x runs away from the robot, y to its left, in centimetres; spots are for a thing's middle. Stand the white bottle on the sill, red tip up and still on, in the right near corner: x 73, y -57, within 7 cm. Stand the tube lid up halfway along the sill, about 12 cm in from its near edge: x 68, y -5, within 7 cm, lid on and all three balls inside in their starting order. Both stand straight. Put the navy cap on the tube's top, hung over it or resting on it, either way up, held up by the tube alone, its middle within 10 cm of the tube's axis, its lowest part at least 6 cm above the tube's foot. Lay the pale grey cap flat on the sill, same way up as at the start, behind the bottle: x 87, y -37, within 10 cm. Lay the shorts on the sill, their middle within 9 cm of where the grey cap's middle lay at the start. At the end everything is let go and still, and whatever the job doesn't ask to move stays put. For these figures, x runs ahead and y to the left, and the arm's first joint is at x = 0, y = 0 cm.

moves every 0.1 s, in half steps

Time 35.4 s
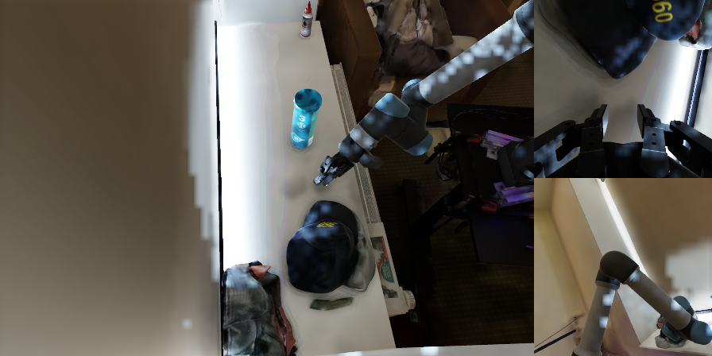C564 R541729360444572459437431466034

R485484468512470513500
R493492480508482509500
R498496491504492504500
hold
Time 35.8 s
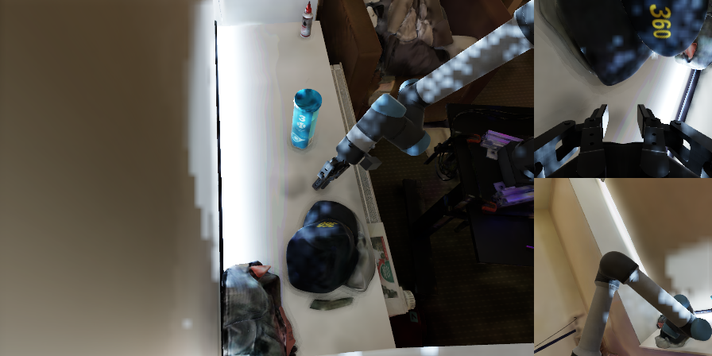C564 R540728357445571456444429456034

hold
hold
hold
R495510497500500500475
R489520494500500500475
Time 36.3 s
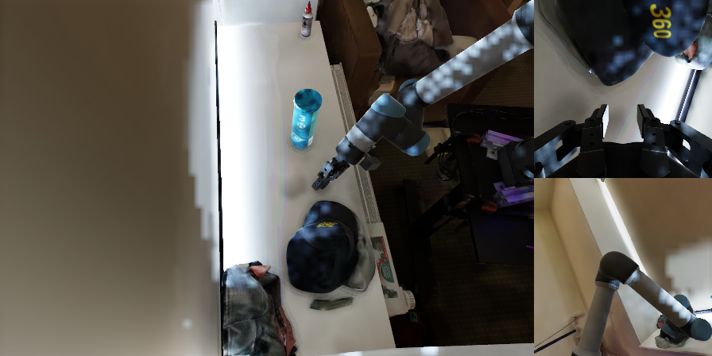C564 R539728357444571456445429456026

R486530491500500500476
R486532491499500499490
R486534491
R486534491
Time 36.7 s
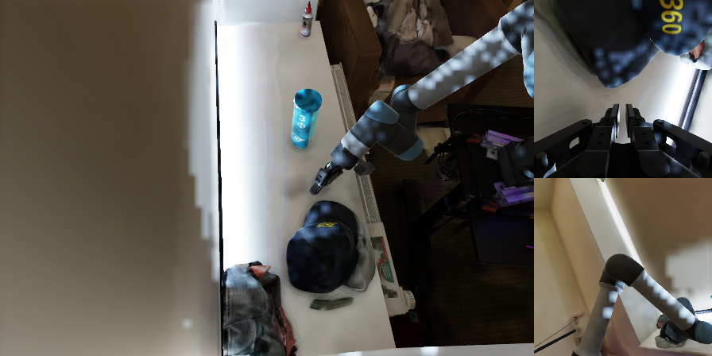C564 R536733355445571456445429456009

R489534491
R493524495
R493524493501500499492
R493528490501502499492
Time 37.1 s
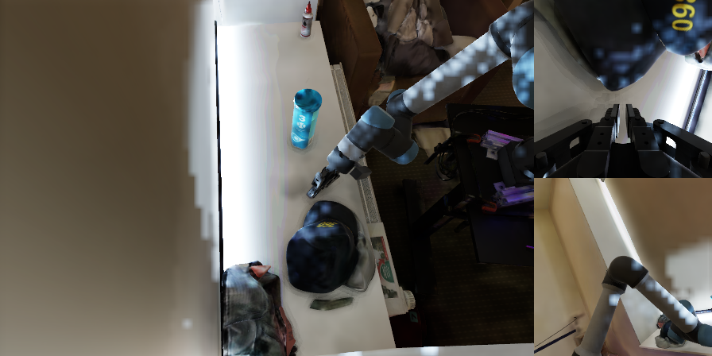C564 R535737354445571456444429456006

R493528490500502500492
R508518488
R517510482
R519508483
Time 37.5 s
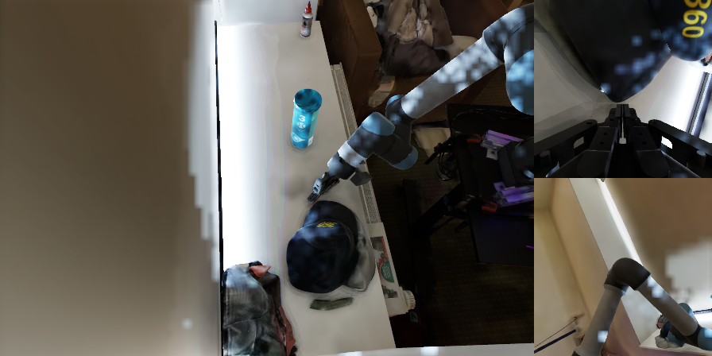C564 R536740351444571456444429456001

R521504487
R526504487
R532502485
R530500486
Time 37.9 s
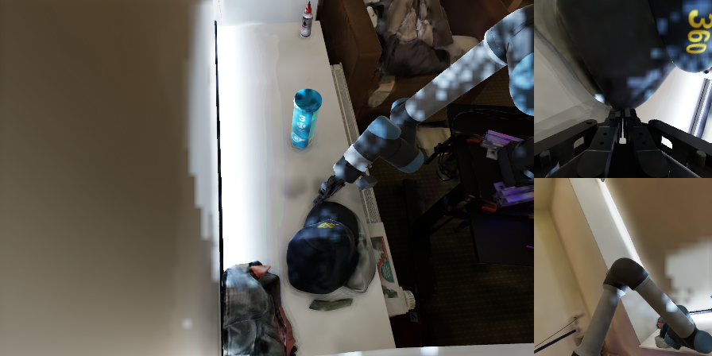C564 R540741349445571456444429457001

R532500488
R532500488
R532500485
R520498490
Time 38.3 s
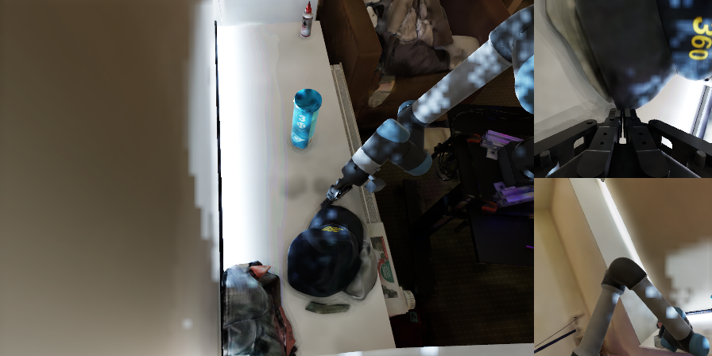C564 R546741346445571456444429457001

R520498490
R522498488
R531498483
R529498482
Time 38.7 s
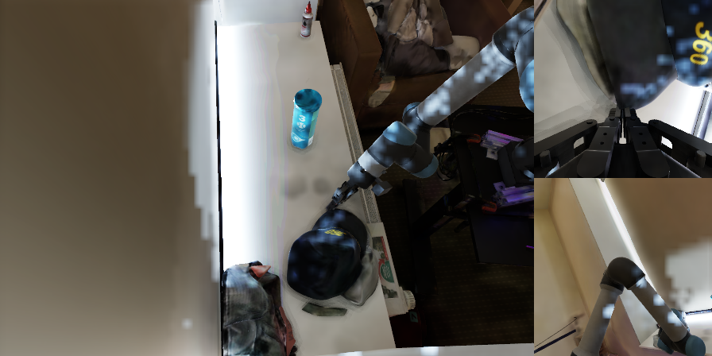C564 R550740344445571456444429457001

R526500484
R525500483
R526500482
R528498480
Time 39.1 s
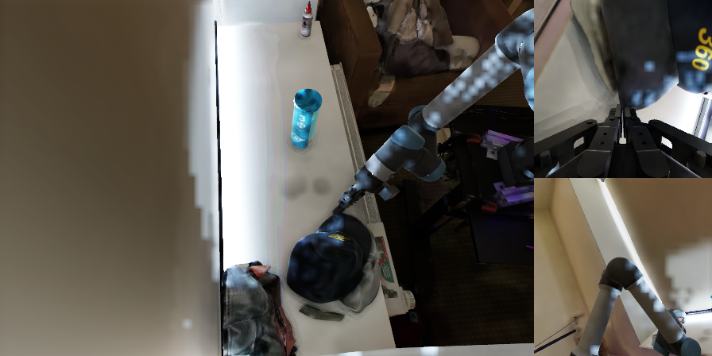C564 R554741341444571456444429457001

R528498480
R525498483
R525500480
R524500479
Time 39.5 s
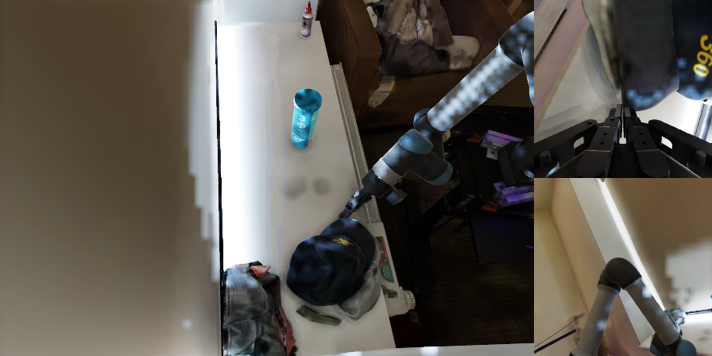C564 R559741338444571456444429457001

R524500476
R524498476
R522498480
R522498480
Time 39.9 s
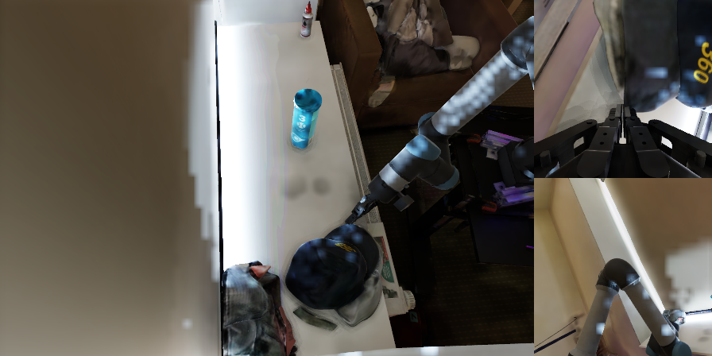C564 R563740334444571456444429457001

R521500478
R518500481
R511500488
R504500496
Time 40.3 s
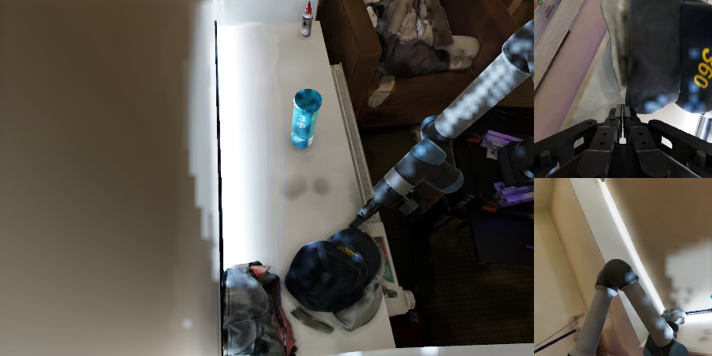C564 R565740331444571456444429457001

R501496507
R499492517500498500499
R497492521
R495484512493490507514
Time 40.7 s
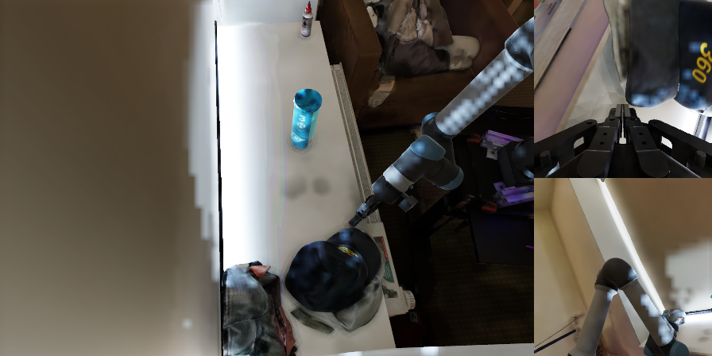C564 R565739333445570455445429456002

R493474507484484512514
R491466502478476517529
R493468501479476516519
R493472501479476516530
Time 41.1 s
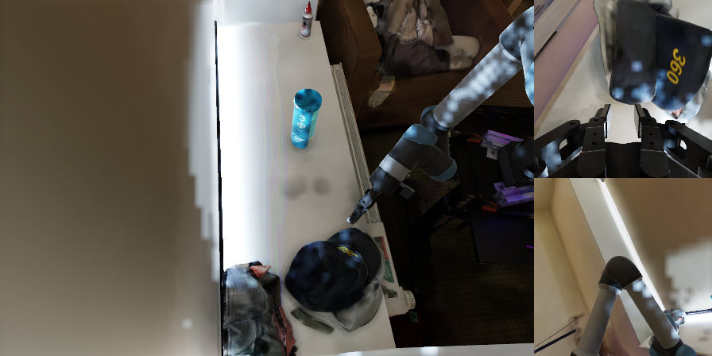C564 R563733333446558439459419459029

R493472501479476516519
R494484503485484511515
R499496501494494503500
R501506501
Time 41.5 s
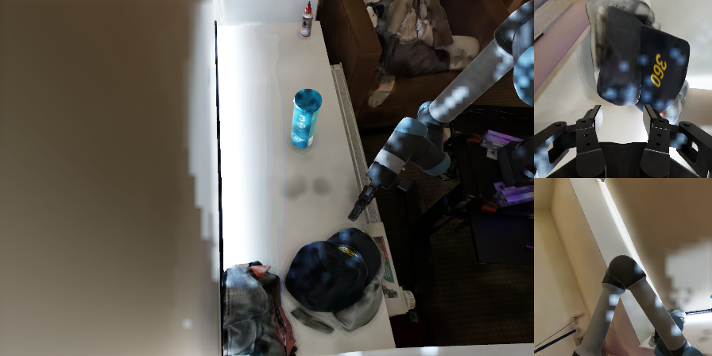C564 R562730333448550431467414462046

R501506501
hold
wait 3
R489502499500492500500
R479502497500484500500
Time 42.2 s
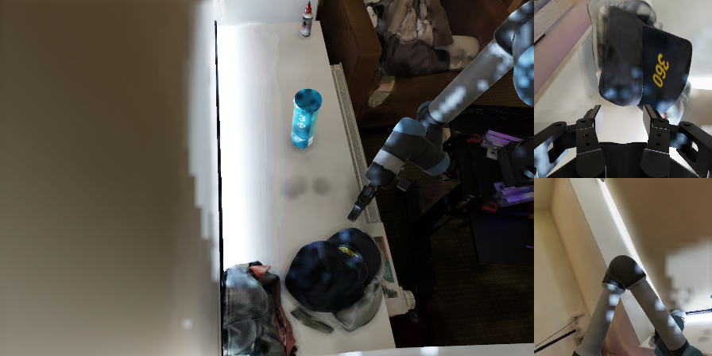C564 R561731333451551429467414461046

R476500497499484501500
R476500494500484503500
R472500493501484501500
R475502493501486501500
